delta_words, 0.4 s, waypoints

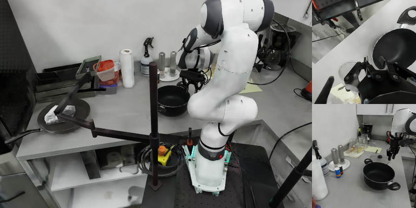R 218 731 1035, -2 100 -1, -91 -1 42, 47. Camera 906, 0 62 78, 100 0 0

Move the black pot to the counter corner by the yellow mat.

R left 4 down 51 away 9 tipright 1 open 1
